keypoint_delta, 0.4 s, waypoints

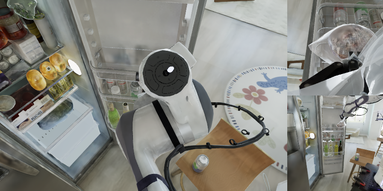R 43 449 419, 4 75 66, -100 -2 8, 9. Camera 1710, 0 79 61, 100 0 0

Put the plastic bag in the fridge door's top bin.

R428450539514493502533494505
